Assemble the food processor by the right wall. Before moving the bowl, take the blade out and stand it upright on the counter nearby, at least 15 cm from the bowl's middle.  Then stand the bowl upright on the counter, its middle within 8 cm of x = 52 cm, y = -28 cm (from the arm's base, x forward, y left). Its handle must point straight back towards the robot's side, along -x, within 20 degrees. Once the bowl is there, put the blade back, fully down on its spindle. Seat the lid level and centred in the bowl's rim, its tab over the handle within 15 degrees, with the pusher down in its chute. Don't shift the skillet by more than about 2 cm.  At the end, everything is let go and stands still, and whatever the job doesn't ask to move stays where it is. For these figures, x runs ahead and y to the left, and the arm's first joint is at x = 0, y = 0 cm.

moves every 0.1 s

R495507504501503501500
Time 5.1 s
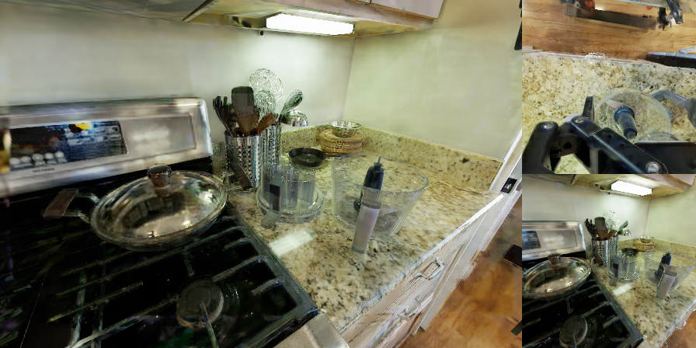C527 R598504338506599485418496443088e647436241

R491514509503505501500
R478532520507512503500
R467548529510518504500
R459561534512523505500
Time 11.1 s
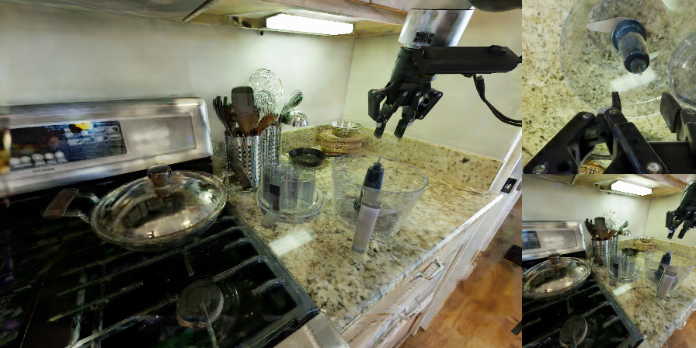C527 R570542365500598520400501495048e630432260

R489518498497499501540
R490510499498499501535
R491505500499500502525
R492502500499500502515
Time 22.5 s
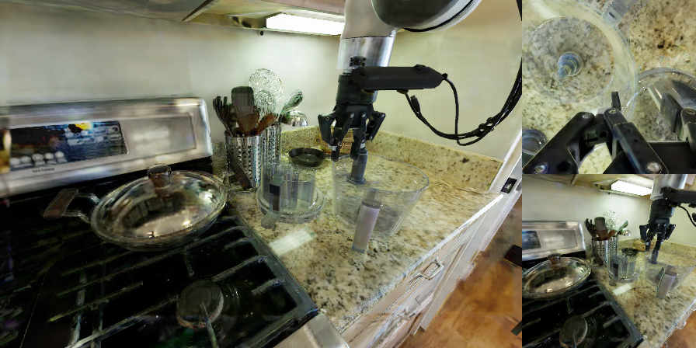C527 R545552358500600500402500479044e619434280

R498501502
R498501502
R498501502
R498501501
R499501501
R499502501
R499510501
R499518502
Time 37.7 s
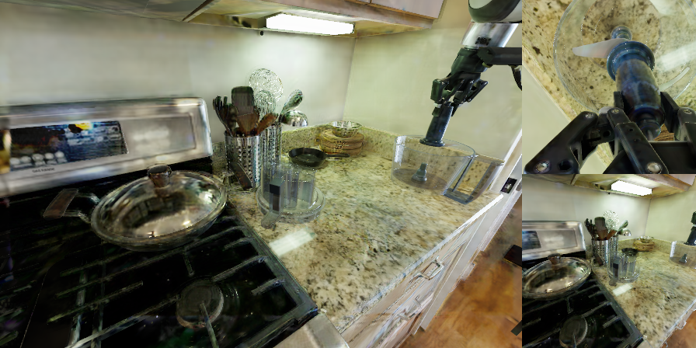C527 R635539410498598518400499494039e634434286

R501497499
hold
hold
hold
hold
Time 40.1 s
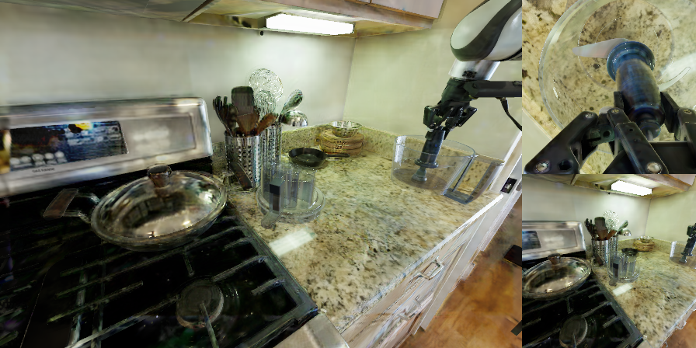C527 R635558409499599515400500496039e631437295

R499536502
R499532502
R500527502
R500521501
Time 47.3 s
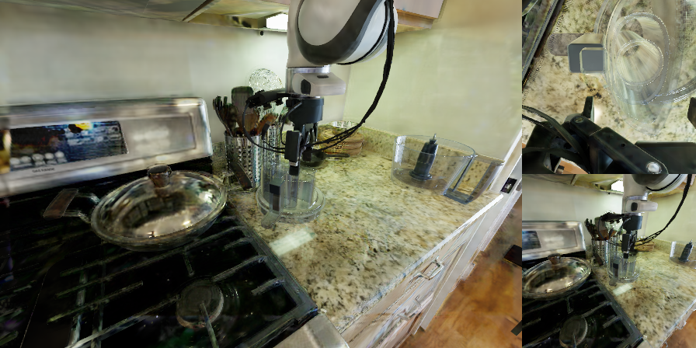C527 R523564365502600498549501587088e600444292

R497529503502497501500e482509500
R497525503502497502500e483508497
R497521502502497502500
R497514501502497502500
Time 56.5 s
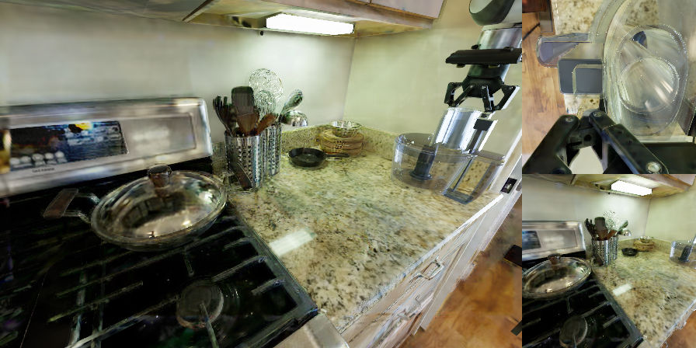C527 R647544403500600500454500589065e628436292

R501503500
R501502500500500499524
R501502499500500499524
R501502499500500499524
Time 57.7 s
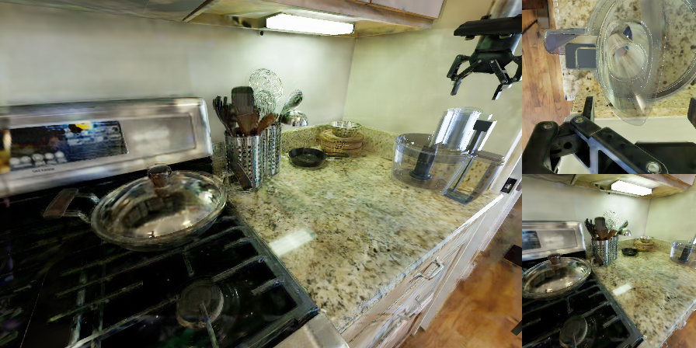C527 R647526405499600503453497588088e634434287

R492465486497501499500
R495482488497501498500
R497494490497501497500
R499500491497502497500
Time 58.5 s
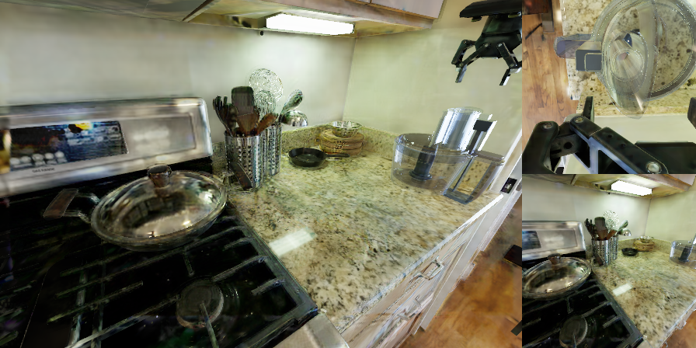C527 R645520402499600501453499588088e639434283

R500500496
R500500497
hold
hold
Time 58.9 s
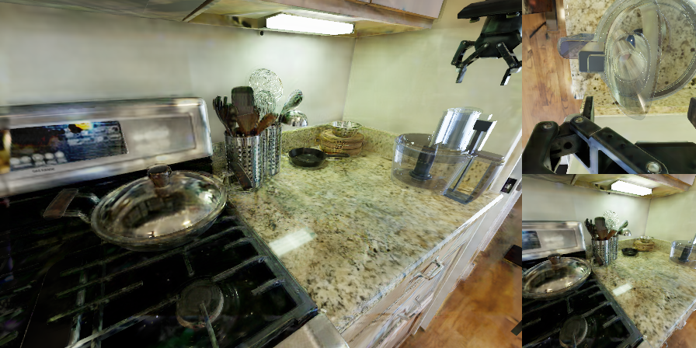C527 R645520402501600500453500588088e639434283

hold
hold
hold
hold
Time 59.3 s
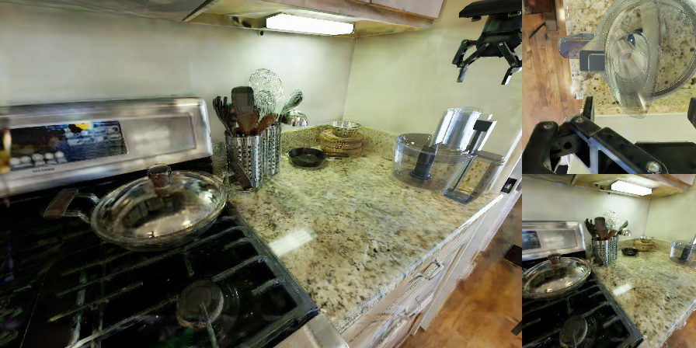C527 R645519401501600500454500589088e639434283

hold
hold
hold
hold
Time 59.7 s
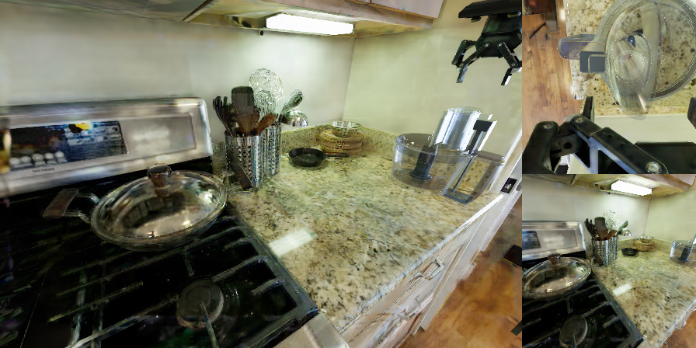C527 R645520401500600500453500588088e639434283

hold
hold
hold
hold
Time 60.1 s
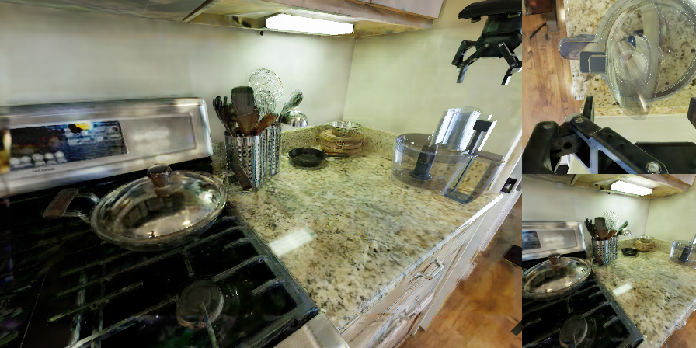C527 R645520401501600500453500588088e639434283

hold
hold
hold
hold
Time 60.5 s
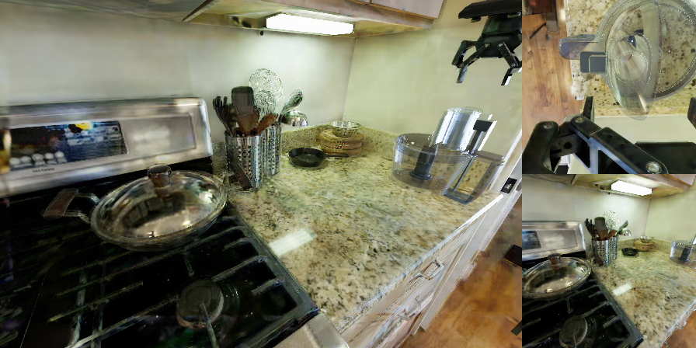C527 R645520401501600500453500588088e639434283

done
